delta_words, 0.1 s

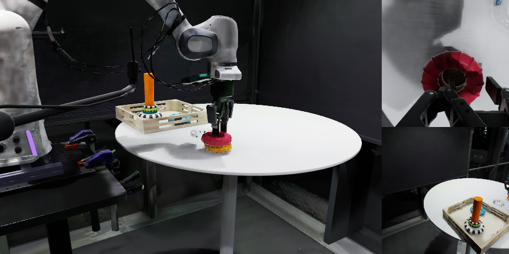R 92 303 1037, -2 100 -2, 54 3 84, 49. Camera 359, 0 27 96, 100 0 0

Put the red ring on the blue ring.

R right 8 down 14 away 4 tipaway 1 tipright 1 close 1
